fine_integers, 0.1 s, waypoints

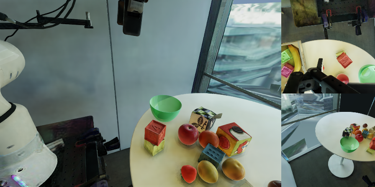R 290 -131 415, -12 11 -99, 14 99 9, 87. Camera 226 -362 429, 33 81 -48, 93 -36 2
28970,-13080,41513,-1951,-30012,-1520,8747

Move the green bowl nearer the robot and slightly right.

35078,-11159,38513,-2174,-30004,-79,8747
